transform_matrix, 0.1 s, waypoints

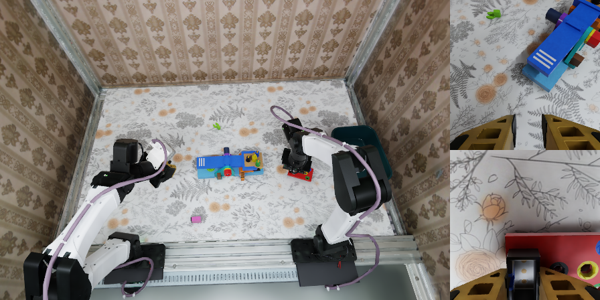R 292 -252 26, 10 -7 -99, -35 -94 3, 21. L 261 179 150, 50 -56 -67, -74 -67 0, 21. Camera -138 -9 939, 49 1 -87, -3 -100 -2
right matrix: 0.930 -0.354 0.100 0.292 -0.348 -0.935 -0.066 -0.252 0.117 0.027 -0.993 0.026; gripper: 0.021
left matrix: 0.449 -0.744 0.496 0.261 -0.494 -0.669 -0.556 0.179 0.745 0.005 -0.667 0.150; gripper: 0.021

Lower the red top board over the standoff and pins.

right matrix: 0.946 -0.309 0.102 0.291 -0.302 -0.950 -0.080 -0.232 0.121 0.044 -0.992 0.071; gripper: 0.004
left matrix: 0.443 -0.750 0.490 0.261 -0.499 -0.661 -0.560 0.179 0.745 0.004 -0.667 0.150; gripper: 0.020
